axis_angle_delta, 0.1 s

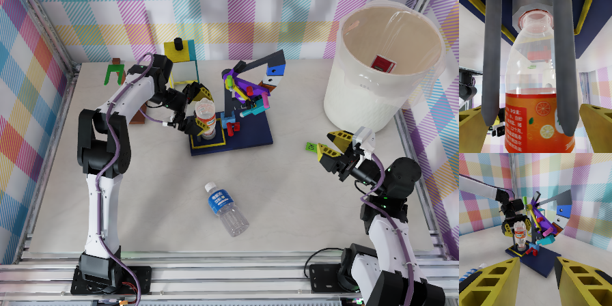R 269 -233 243, 69 72 3, 72 -69 -1, 37. L 444 62 123, -8 -85 -53, 99 -10 0, 92. Camera -166 -6 948, 50 1 -87, -1 -100 -1

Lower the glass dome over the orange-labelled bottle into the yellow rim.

right position: 0.0 0.0 0.0; rotation: 0.28 0.96 -0.08 0.1; gripper: 3.7
left position: 0.1 -0.2 0.4; rotation: -0.93 0.36 -0.09 1.0; gripper: 9.2
